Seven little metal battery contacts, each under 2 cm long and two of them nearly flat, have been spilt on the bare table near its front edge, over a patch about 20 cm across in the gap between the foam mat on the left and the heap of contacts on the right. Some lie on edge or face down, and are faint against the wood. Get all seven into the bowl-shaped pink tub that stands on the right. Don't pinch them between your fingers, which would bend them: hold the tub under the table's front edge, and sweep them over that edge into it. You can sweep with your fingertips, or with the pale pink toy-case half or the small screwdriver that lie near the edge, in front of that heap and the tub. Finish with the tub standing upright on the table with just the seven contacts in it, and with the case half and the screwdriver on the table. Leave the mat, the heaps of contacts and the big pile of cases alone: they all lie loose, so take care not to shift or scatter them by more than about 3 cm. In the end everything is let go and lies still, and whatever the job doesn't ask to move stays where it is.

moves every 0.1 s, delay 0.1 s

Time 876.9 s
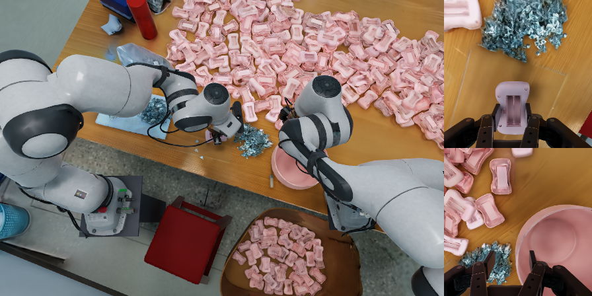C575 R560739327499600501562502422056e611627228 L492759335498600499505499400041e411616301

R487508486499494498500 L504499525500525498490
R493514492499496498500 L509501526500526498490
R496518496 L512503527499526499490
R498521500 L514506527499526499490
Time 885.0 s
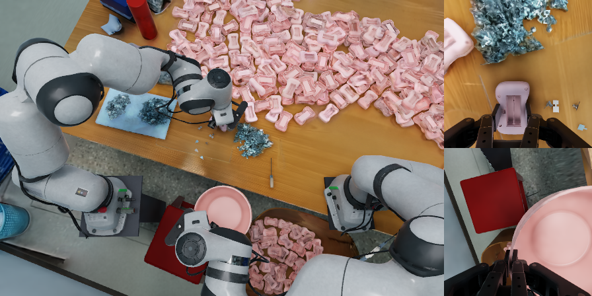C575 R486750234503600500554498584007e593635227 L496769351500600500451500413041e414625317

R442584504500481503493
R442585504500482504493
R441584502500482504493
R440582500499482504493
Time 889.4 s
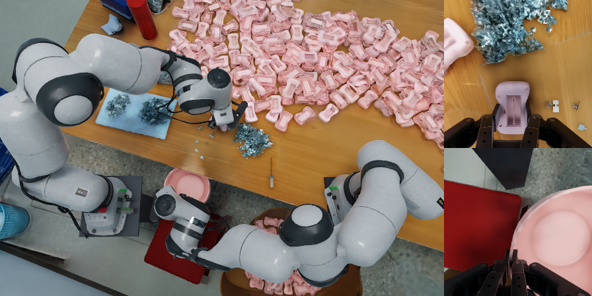C575 R458803260500600500515500599007e557675235 L496769351500600500451500413041e414625317

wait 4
L498501497
L496504494
L493505488
L489506482
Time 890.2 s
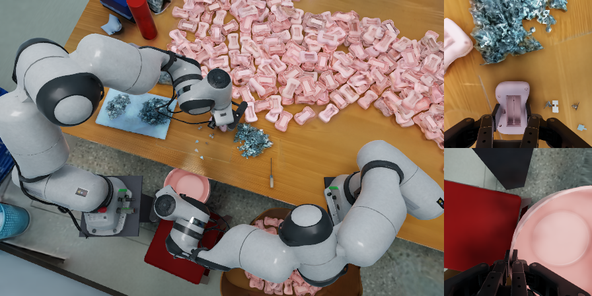C575 R457803260500600500515500599007e557676235 L495770350499600499451499413041e414625317

L486506476
L481506469
L475505463
L471503459
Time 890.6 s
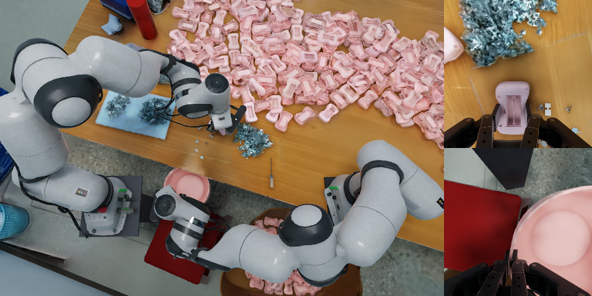C575 R457803260500600500515500599007e557676235 L495770346501600500450500413041e413624315

L468502458
L467499459
L466499460
L467498461
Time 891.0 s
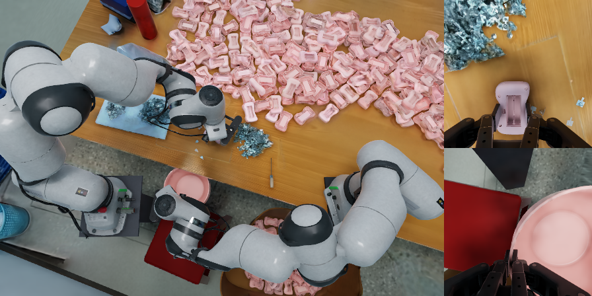C575 R458803260500600500515500599007e557676235 L490770336500600500449500414041e412621310

L468498463500497500490
L469498464500497500490
L469496465501496500490
L469496466501496501490
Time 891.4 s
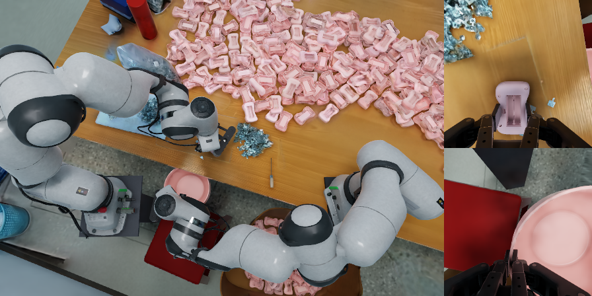C575 R458803260501600500515500599007e557676235 L484770325500600499449499414041e410617303

L469496467501496501490
L470498468502497500490
L471498470502497500490
L471500471502497500490
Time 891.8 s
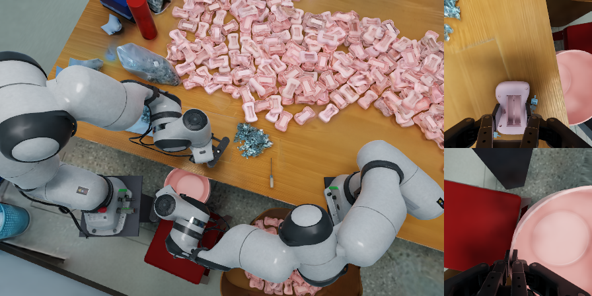C575 R458803260501600500515500599007e557676235 L478770314500600498449498414041e409614296

L470499471502498500490
L470498473503498500490
L474498481503499500490
L475496486503499501490
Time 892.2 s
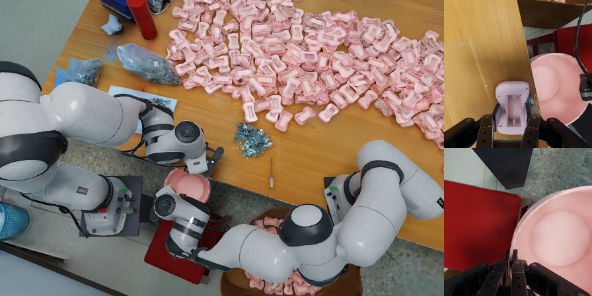C575 R458803260501600500515500599007e557676235 L474770306500600497450498413041e408612289

L478495490503499500490
L481495491504499500490
L483495494505500500490
L487497497505500499490
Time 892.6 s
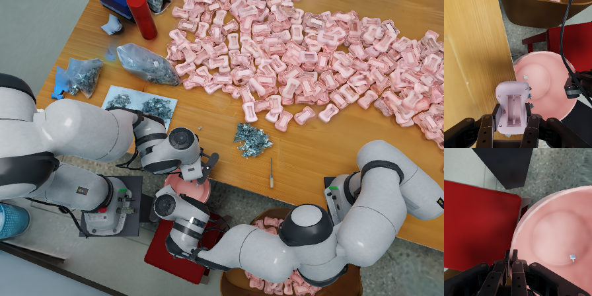C575 R458803260501600500515500599007e557676235 L469770300499600496451496413041e407610282

L489498498504500499490
L490498498504499499490
L489499497503499499490
L488498495503499499490
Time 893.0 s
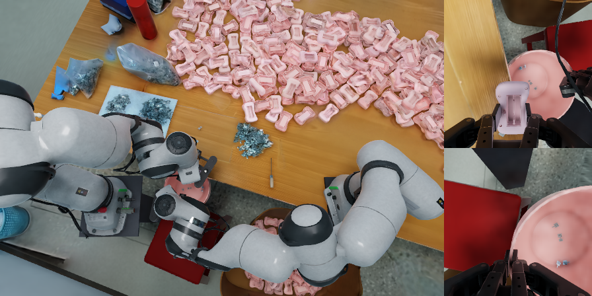C575 R458803260501600500515500599007e557676235 L469770298500600497451497413041e406610279

L488498496503500499490
L488498498504500500490
L490498501504500500490
L491498503503499500490
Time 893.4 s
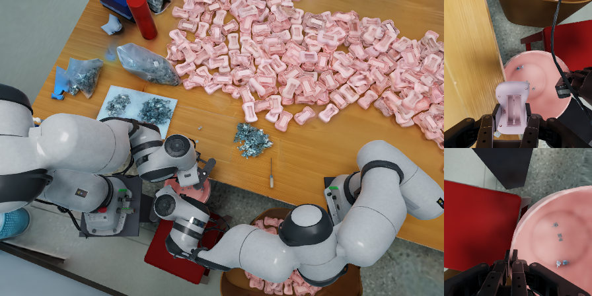C575 R458803260501600500515500599007e557676235 L468770296500600497450497413041e406610277

L492497503503499500490
L500500500500500500490
hold
hold
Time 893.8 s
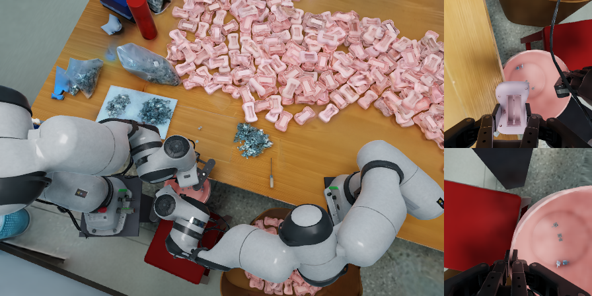C575 R458803260501600500515500599007e557676235 L467770296499600497451497413041e406610276

hold
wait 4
L502490504
L503479508
L506475521500498500490
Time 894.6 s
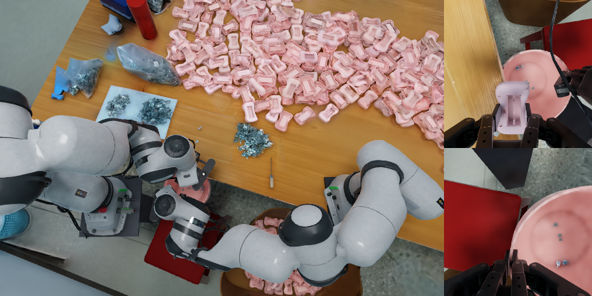C575 R458803260501600500515500599007e557676235 L467770296499600496450496413041e406609276

L510472535502496500490
L515478553503494499490
L517486565502492499490
L518494574500491500490
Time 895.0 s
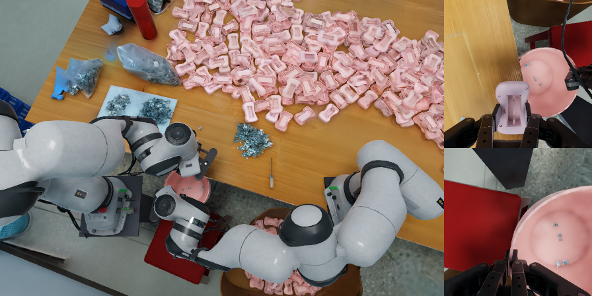C575 R458803260501600500515500599007e557676235 L469763307500600499452499412041e403609273

L520500576498489500490
L525504573496488499490
L528506571495488499490
L529507570495488499490
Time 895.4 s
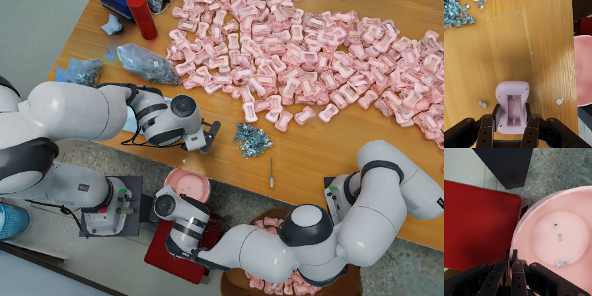C575 R458803260501600500515500599007e557676235 L472761331499600503459503409041e404610286

L529506571496489499490
L525508561496490499490
L522511550497492499490
L517516530497494500490
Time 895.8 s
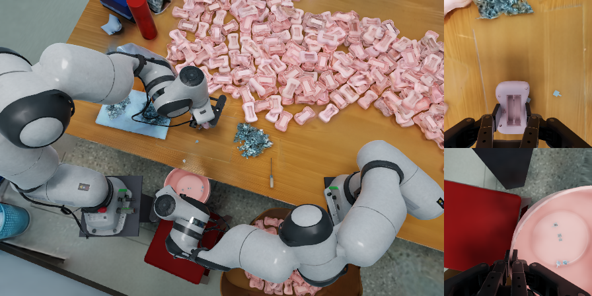C575 R458803260501600500515500599007e557676235 L477762352500600501467501406041e405616304

L513520515498495500490
L511520504498497500490
L509518501
L509511501
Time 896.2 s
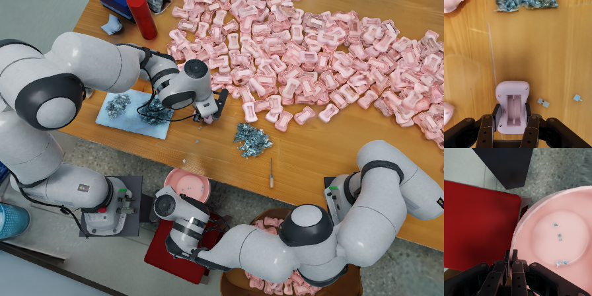C575 R458803260501600500515500599007e557676235 L479767357499600500469499405041e406620313

L509505503
L508502504501497499490
L508500504501497499490
L508500504501497499490
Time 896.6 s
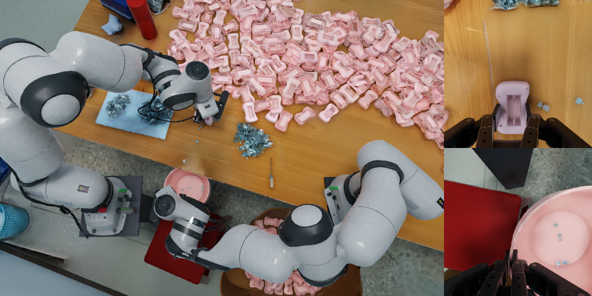C575 R458803260501600500515500599007e557676235 L479769357499600499469499405041e407621314

L508500503
L506501503
L504502502
L502502501
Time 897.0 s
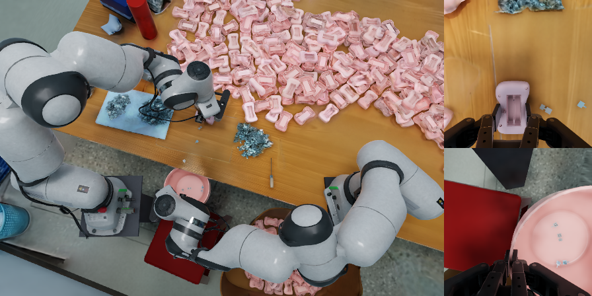C575 R458803260501600500515500599007e557676235 L480769358500600500471500404041e408622314

L501502500
hold
hold
hold
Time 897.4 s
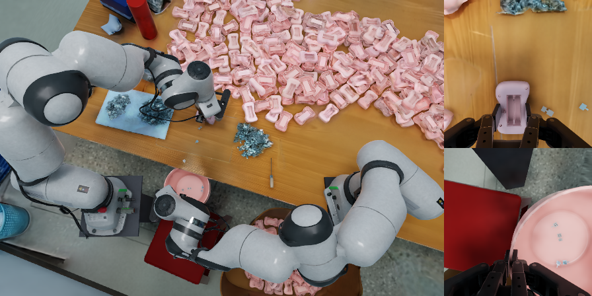C575 R458803260501600500515500599007e557676235 L481770358500600500472500404041e408622315

hold
L499500497500502500490
L498501495
L495502489499505500490
L492502482499508500490
L488502473499508500490
L483501464499507500490
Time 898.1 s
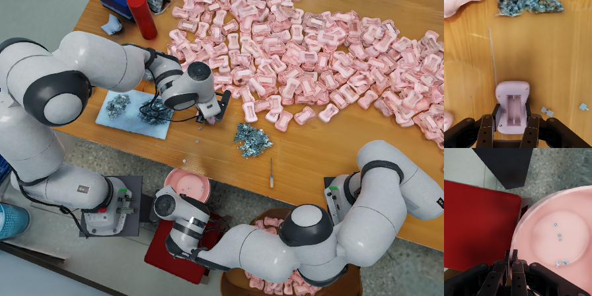C575 R458803260501600500515500599007e557676235 L482770357501600500468501405041e408622314

L478500457499505501490
L474500454499503501490
L471499453
L469498453
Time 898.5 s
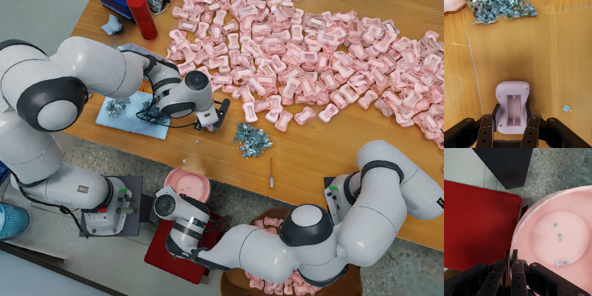C575 R458803260501600500515500599007e557675235 L480770349502600501464501407041e408620311

L469498454
L468498455
L469497457
L469497459
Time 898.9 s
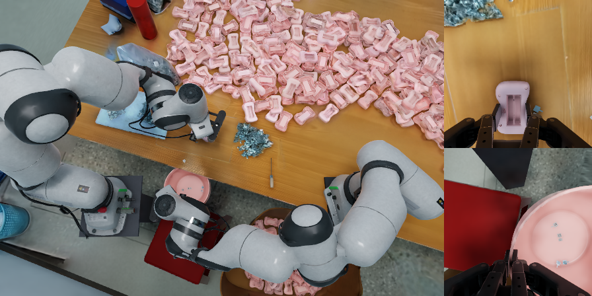C575 R458803260501600500515500599007e557675235 L477770337502600500463500407041e407616305

L469498460
L469500462
L469500463
L468500463
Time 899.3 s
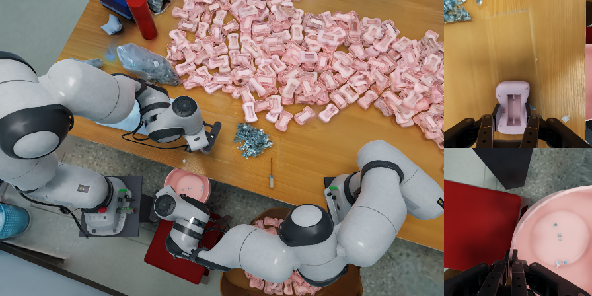C575 R458803260501600500515500599007e557675235 L473770326502600499463500407041e406613298

L468500463
L467499463501500503490
L466498465502501503490
L466500468502501503490
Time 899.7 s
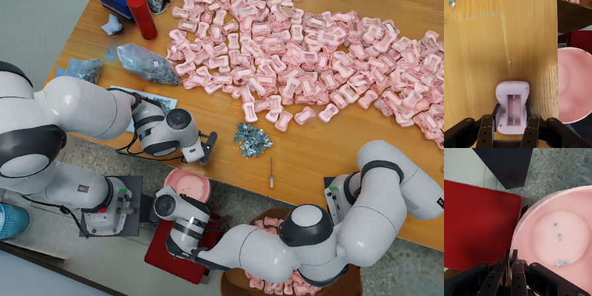C575 R458803260501600500515500599007e557675235 L470770315503600497465498406041e406611290

L470502478503501503490
L472503482504501502490
L474502485503501502490
L475502484
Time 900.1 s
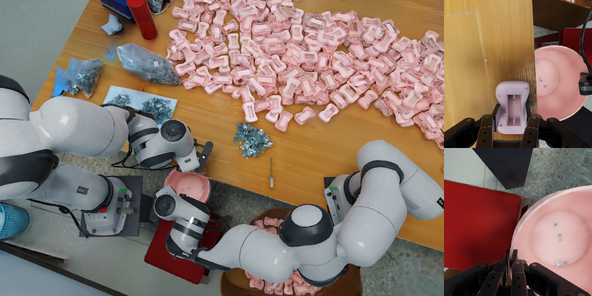C575 R458803260501600500515500599007e557675235 L466770308502600498465499406041e406610281

L475501484502501503490
L476501487502501503490
L476501490502501503490
L476499491502501503490
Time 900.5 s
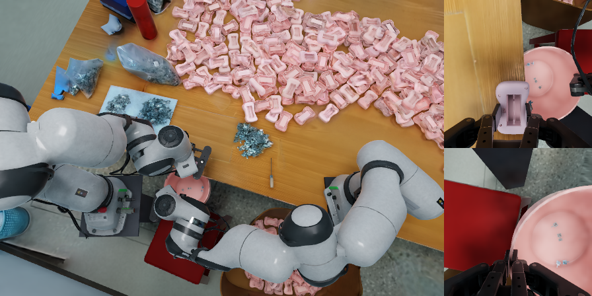C575 R458803260501600500515500599007e557675235 L465770304502600498465499406041e405609278

L477499492502501502490
L477498491502501502490
L478497495502501503490
L479497499502501503490
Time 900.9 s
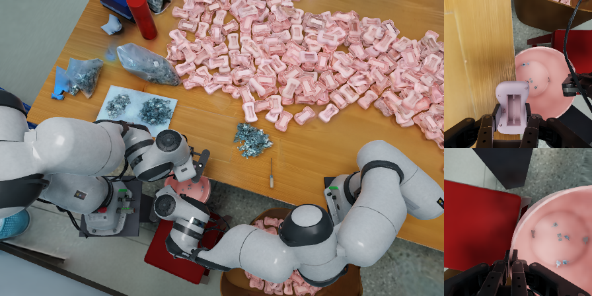C575 R458803260501600500515500599007e557675235 L463770299502600498465498406041e405609274

L481497503502501502490
L483497505502501502490
L484498506502501502490
L500500500500500500490
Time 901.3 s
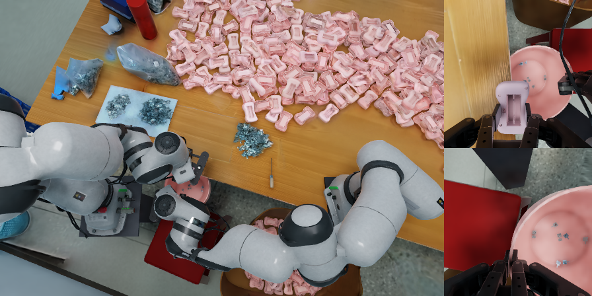C575 R458803260501600500515500599007e557675235 L463770299502600497465498407041e404609273

L500500500
hold
hold
hold
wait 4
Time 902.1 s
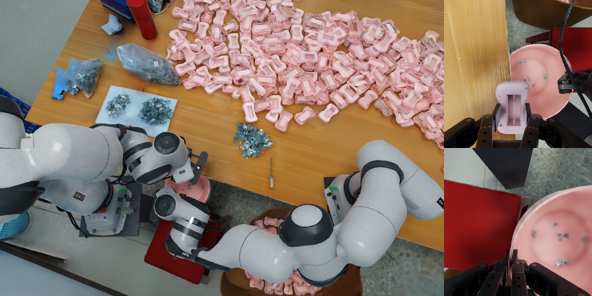C575 R458803260501600500515500599007e557675235 L462770299501600498464498407041e404609272

hold
hold
R498501490 L502492504
R495501479 L503484507
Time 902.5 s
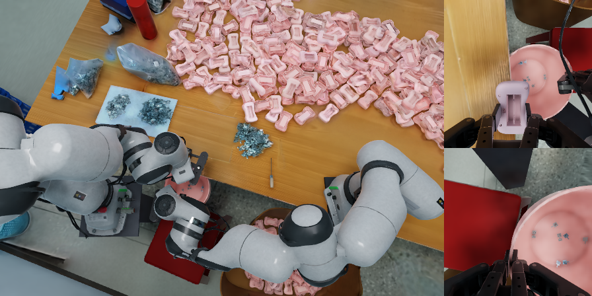C575 R458803260501600500515500599007e557675235 L462770299502600497465498406041e404609272

R491501464 L506483517501499501490
R487502452 L509482527502498501490
R488497448500500500493 L513487540503497501490
R490494450500501500493 L514492551503495502490
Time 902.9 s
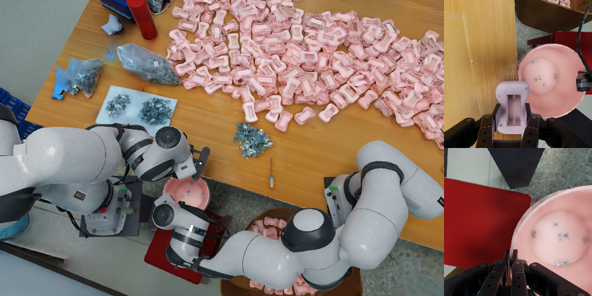C575 R457802250501600500516500599007e558675233 L465766303502600498466499406041e403609270

R502480463501505500493 L511501545501494503490
R513465475501508500493 L511509532499495502490
R526445485501512500493 L509517513497497501490
R538430489500514499493 L508520502496498500490
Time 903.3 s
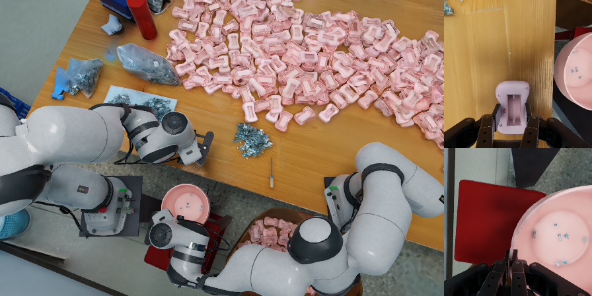C575 R457796238500600501521499598007e563672228 L467764317500600503470503405041e404609276

R548421490499516499493 L507519497496498499490
R553418489498517499493 L505517497497499499490
R555420488498517499493 L504512499498499499523
R555423488498517499493 L504508500499499499523
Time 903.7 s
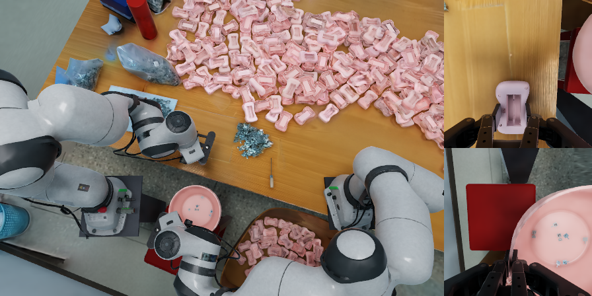C575 R467772235499600502537499593007e576656222 L468769317499600501471501404041e405610287

R556426492498518499493 L504505500499499499523
R556428496498519499493 L504504500500500500515
R559437509498523499493 L503504500
R561444520498526500493 L503504499
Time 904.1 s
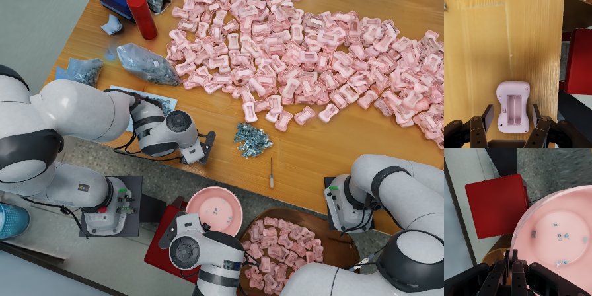C575 R483749233500600502555498584007e594639222 L468769317500600500471500404063e405611289

R560461534498529500493 L502494498
R559474543498530500493 L502483498
R555486551499530501493 L498462502
R552491556500530501493e542496497 L492444509
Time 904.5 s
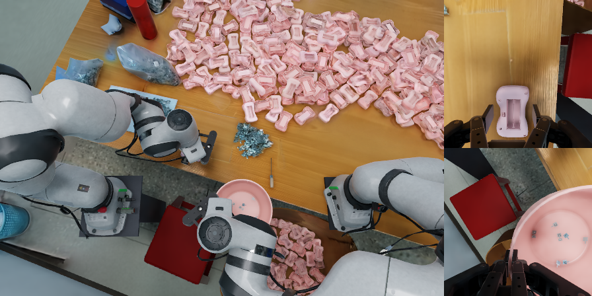C575 R501737245501600500578499563007e611628226 L470768316501600497473497404063e405611287

R548493557500530502493 L480433524505502502500
R544492557501530503493 L473428534507502501500
R541490558502530504493 L469433540506502500500
R539488559503531505493 L467440540504501500500
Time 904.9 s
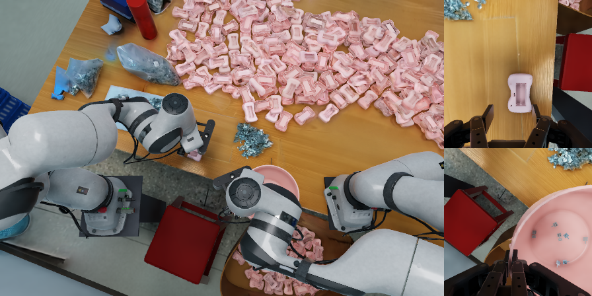C575 R519737264505600498594496535007e621625229 L467753322500600497472497404063e400609267

R538486561504531505493 L473456529
R537485562505531506493 L481469518
R536485563506531506493 L488483508
R536485564506531506493 L492491502
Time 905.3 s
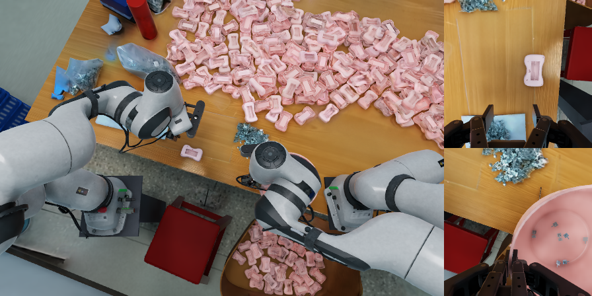C575 R537738286506600496600494499007e625627227 L459739333500600500473500404063e394610255

R535485566505531506493 L494495499
R535485569505531505493 L494495499
R534486572505531505493 L494495499
R534486574505531504493 L495495500
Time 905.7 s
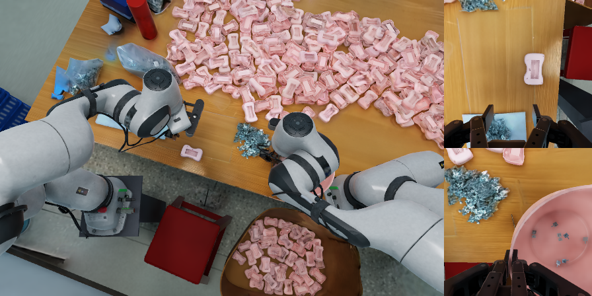C575 R549739302504600496595495471007e624629224 L459739332500600500472500404063e394610254

R535486575505531503493 L496496500
R536486578506531502493 L498497500
R533488575507529502493
R529490570507526502493
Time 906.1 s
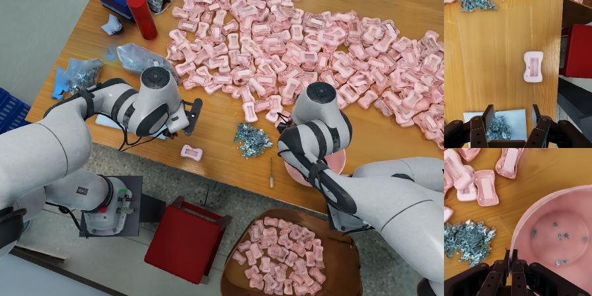C575 R563739322502600495581495441007e613629225 L458737333500600500471500404063e394610253

R517498553506518502493 L499502499e503501496
R506505539504512502493 L499503499e504501496
R496512526504506501493 L499503499
R490517518504503501493e483491521 L499502499
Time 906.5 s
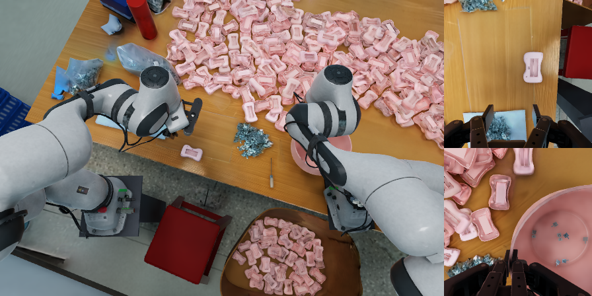C575 R572741335502600497567496426007e603627231 L458738333500600499471499404063e394610252

R487518515504501502493e484493519
R486519514504501503493
R486514515505500503493
R486510516505500503493
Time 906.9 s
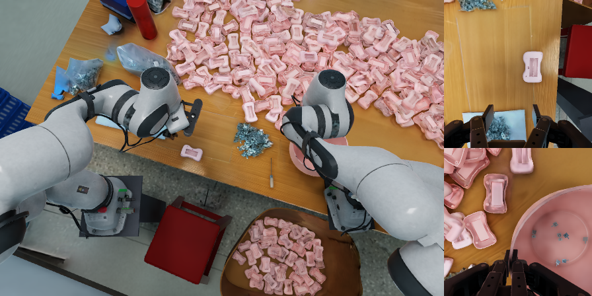C575 R573749335503600496566495425007e600624236 L458738332500600500471499404063e395611251

R486503516504499504493
R486498516504500504493
R487497514504499504537
R487497514504499504537
